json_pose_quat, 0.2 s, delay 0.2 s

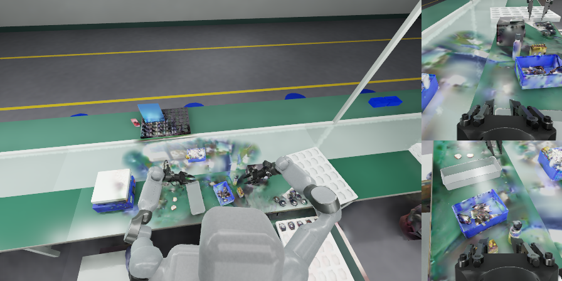R 575 -206 150, 2 61 -79, 100 -3 0, 41. L 593 143 97, 25 -80 -55, -95 -30 0, 29. Camera -41 21 1332, 63 1 -78, 5 -100 2
{"right": {"position": [0.575, -0.206, 0.150], "rotation": [0.226, -0.680, -0.658, -0.233], "gripper": 0.041}, "left": {"position": [0.593, 0.143, 0.097], "rotation": [0.284, 0.709, -0.520, 0.383], "gripper": 0.029}}

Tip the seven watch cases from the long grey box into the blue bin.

{"right": {"gripper": 0.043}, "left": {"position": [0.574, 0.144, 0.126], "rotation": [0.284, 0.706, -0.523, 0.384], "gripper": 0.030}}
